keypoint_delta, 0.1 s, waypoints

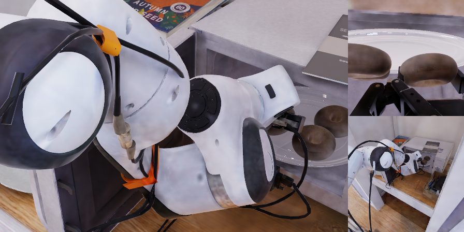R 183 556 804, 45 54 71, -85 1 53, 65. Camera 641, 0 57 82, 100 0 0

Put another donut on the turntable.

R505510507513491501485489515
